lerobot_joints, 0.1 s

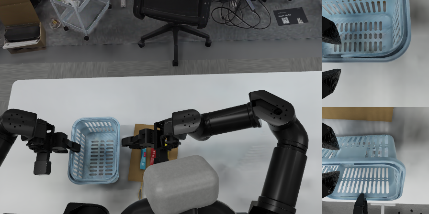R joints 78 -158 -62 -116 4 3 20, 319 177 187, 1 71 -71, 0 71 71, 38. L joints 39 95 32 -98 -41 -72 -37, 311 405 149, -2 -17 -99, 0 99 -17, 44. Camera 23 32 1295, 38 1 -92, -2 -100 -1
{"right_j1.pos": 77.9, "right_j2.pos": -158.3, "right_j3.pos": -61.7, "right_j4.pos": -115.6, "right_j5.pos": 4.2, "right_j6.pos": 2.8, "right_j7.pos": 19.8, "right_grip.pos": 42, "left_j1.pos": 39.3, "left_j2.pos": 95.4, "left_j3.pos": 32.2, "left_j4.pos": -98.1, "left_j5.pos": -40.7, "left_j6.pos": -72.3, "left_j7.pos": -36.9, "left_grip.pos": 48}

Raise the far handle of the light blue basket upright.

{"right_j1.pos": 80.7, "right_j2.pos": -162.3, "right_j3.pos": -61.4, "right_j4.pos": -111.3, "right_j5.pos": 5.0, "right_j6.pos": 2.9, "right_j7.pos": 18.4, "right_grip.pos": 40, "left_j1.pos": 35.2, "left_j2.pos": 95.4, "left_j3.pos": 32.4, "left_j4.pos": -94.4, "left_j5.pos": -29.1, "left_j6.pos": -75.8, "left_j7.pos": -47.2, "left_grip.pos": 46}
